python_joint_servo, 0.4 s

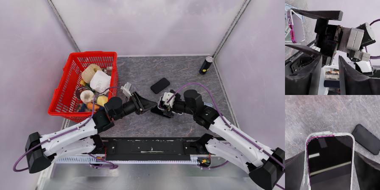R joints 37 51 37 -15 -20 -33, 214 -89 178, 44 77 -46, 89 -31 33, 78. L joints -56 55 36 13 3 -75, 164 -17 280, 50 -86 -10, -16 -20 97, 26. Camera -109 17 851, 49 3 -87, 1 -100 -3
right.servo_j([0.638, 0.895, 0.641, -0.266, -0.347, -0.572])
right.gripper.move(0.078)
left.servo_j([-0.982, 0.954, 0.621, 0.235, 0.058, -1.310])
left.gripper.move(0.026)

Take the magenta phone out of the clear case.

right.servo_j([0.641, 0.902, 0.658, -0.244, -0.344, -0.573])
right.gripper.move(0.066)
left.servo_j([-0.982, 1.019, 0.605, 0.203, 0.031, -1.256])
left.gripper.move(0.025)
